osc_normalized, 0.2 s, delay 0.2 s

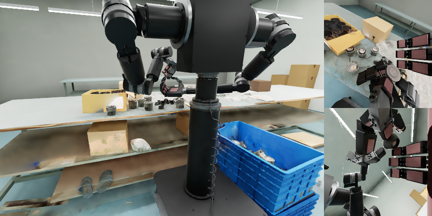R 522 20 271, 82 6 57, -4 100 -5, 42, tips -23 92 161, -29 142 170, -37 155 138, -33 174 111. L 530 24 288, -7 -57 -82, -100 8 3, 66, tips -23 -98 159, -16 -165 175, -24 -187 151, -23 -206 123. Camera -733 517 389, 91 -32 -28, -33 -94 0

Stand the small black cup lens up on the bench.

[0.000, 0.000, 0.000, 0.000, 0.000, 0.000, 0.29, 0.000, 0.000, 0.000, 0.000, 0.000, 0.000, 0.000, 0.000, 0.000, 0.000, 0.000, 0.000, 0.000, 0.000, 0.000, 0.000, 0.000, 0.000, -0.07, 0.000, 0.000, 0.000, 0.000, 0.000, 0.000, 0.000, 0.000, 0.000, 0.000, 0.000, 0.000]
